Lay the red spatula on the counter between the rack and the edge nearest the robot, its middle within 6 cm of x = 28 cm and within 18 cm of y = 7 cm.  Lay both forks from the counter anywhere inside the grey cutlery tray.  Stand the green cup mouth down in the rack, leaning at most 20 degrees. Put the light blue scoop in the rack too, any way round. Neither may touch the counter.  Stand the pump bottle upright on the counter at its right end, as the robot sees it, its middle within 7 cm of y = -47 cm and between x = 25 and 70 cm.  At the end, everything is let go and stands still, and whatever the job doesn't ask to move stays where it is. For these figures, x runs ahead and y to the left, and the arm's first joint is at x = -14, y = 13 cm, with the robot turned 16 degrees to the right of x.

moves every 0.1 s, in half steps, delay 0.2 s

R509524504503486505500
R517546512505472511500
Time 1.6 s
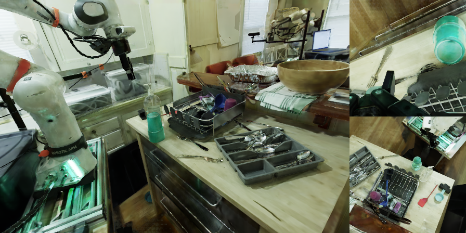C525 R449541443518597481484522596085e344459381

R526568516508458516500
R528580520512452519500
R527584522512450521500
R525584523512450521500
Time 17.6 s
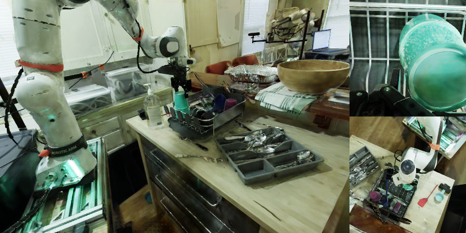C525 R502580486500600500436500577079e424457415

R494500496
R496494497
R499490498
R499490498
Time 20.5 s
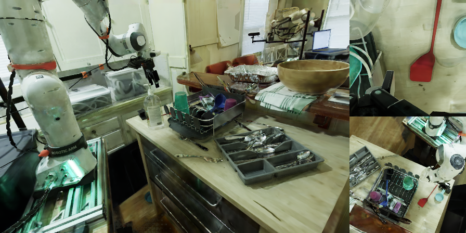C525 R461569513513599505451502587085e405450415

R436530556504508496500
R439544557506510495500
R446548554504510496500
R452566548504508498460
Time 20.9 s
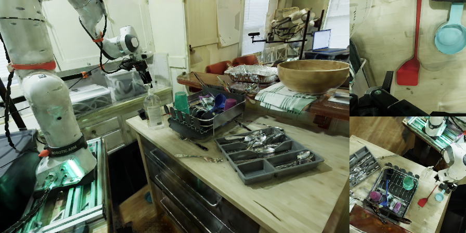C525 R451571519517598507455502589085e403450417

R460580545503504501460
R470580539504502503463
R481590534502502504473
R493592526502502504483
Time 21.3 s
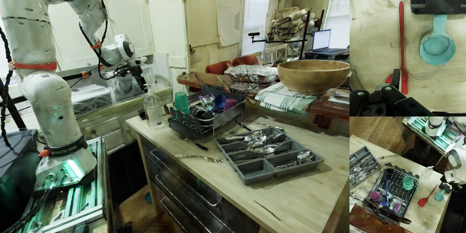C525 R443579524521598507458502591068e405453421

R501588524502502504492
R504566522
R506558521
R507548523
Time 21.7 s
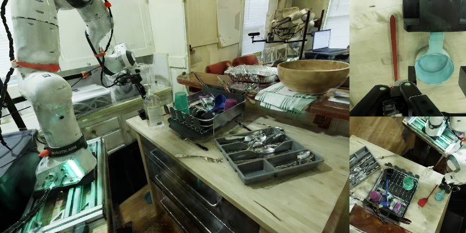C525 R441591525520598508458501591045e409456427

R507546523
R507542523
R507538523
R507534523
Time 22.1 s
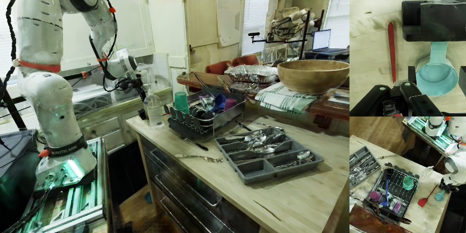C525 R441597525519598508458501591045e412459431

R509532522
R508532521
R508532521
R508528521
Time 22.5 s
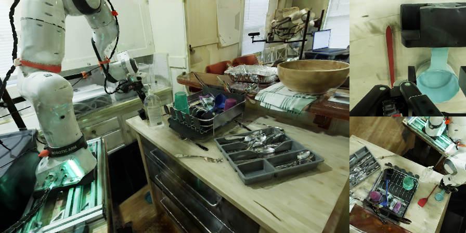C525 R441600525519598508458501591045e413461433

R508522521
R508516521
R508512521
R508510521
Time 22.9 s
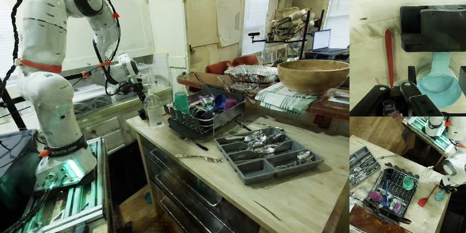C525 R441603525519598508458501591045e414462434

R506510517
R504510512
R503506505
hold
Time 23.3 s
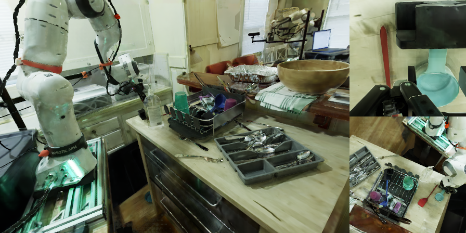C525 R441604527519598508459500591045e415463436

hold
R499496498
R499496498
R499496498
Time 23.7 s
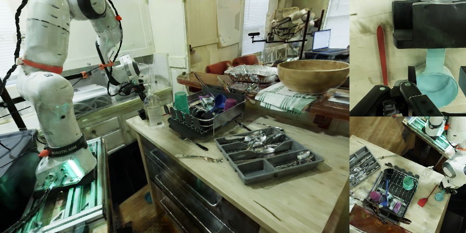C525 R442605528519598508459500591045e415464437

R499496498
R499496498
R499496498
R499496498
R499496498
R499496498
R501496497
R500498496
R500500496
R498500496
R497500495
R497500495
R497500495
R501518497500496500500
R502532499500494500500
R503542501500492500500
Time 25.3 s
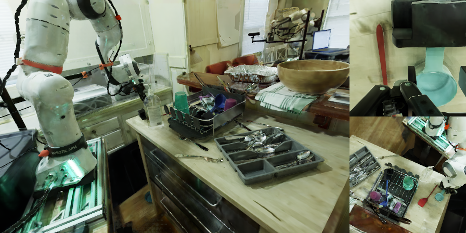C525 R442604528519598508458500591045e415464437

R503538505
R502540508
R502536513501496502500
R503536514
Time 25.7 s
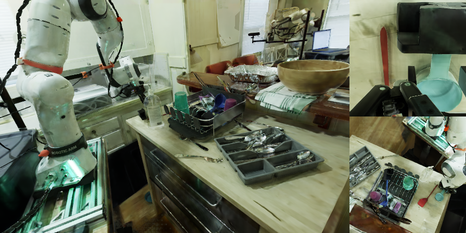C525 R442607526519598508456501590045e416465437

R504534516
R507534519503496501500
R508534521
R508532521
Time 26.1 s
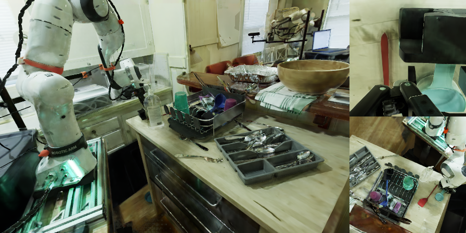C525 R441611526519598508454502589045e417466439

R506526521
R506522521
R506516521
R505514520
